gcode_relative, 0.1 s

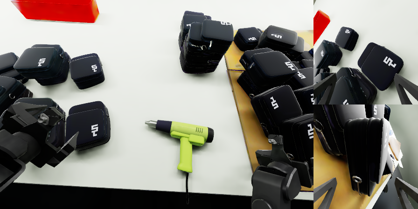R 295 -404 88, 47 -82 -32, -33 -50 80, 99. L 351 273 218, 77 -4 -64, -50 -67 -55, 95. Base. Camera 218 26 547, 50 0 -87, 1 -100 0

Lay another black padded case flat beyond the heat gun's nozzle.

T1 G91 G1 X3.3 Y-7.3 Z-3.3 A0.0 B0.0 C0.2 S99.7
T2 G91 G1 X0.0 Y0.0 Z0.0 A0.0 B0.0 C0.0 S96.2
